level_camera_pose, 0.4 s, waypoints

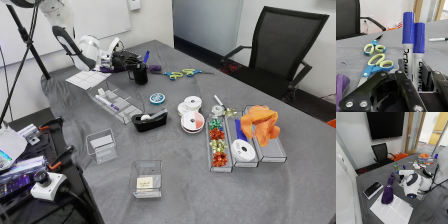R -171 497 977, 98 22 -3, -3 -3 -100, 29. Camera 620, -4 66 75, 100 7 0
R457624494598522497497497400029

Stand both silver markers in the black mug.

R457624496598518498498500400000
